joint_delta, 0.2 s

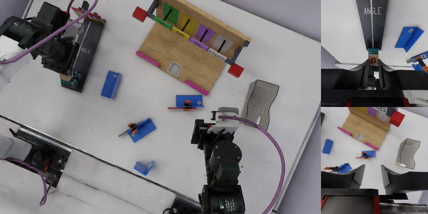R joints 22 69 51 -21 1 1, 323 -177 179, 73 28 -62, 36 -93 0, 54. L joints -1 104 83 -69 0 -6, 299 297 106, 0 0 -100, 8 -100 0, 29. Camera 288 -41 865, 3 1 -100, 39 -92 0

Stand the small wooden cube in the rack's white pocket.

R500500500500500500501 L460463526502498474471
